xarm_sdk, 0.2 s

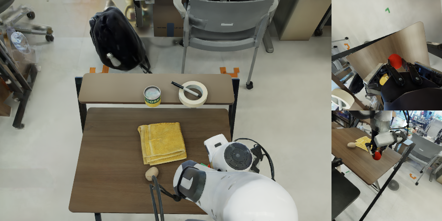R 565 -155 84, 21 0 -98, -92 34 -20, 44. Camera 245 2 1034, 51 3 -86, 5 -100 -1
arm.set_servo_cartesian([565.1, -155.3, 84.2, -168.4, 4.1, -109.8])
arm.set_gripper_position(407)

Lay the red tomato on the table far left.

arm.set_servo_cartesian([561.4, -153.7, 92.0, -168.7, 4.2, -109.8])
arm.set_gripper_position(29)
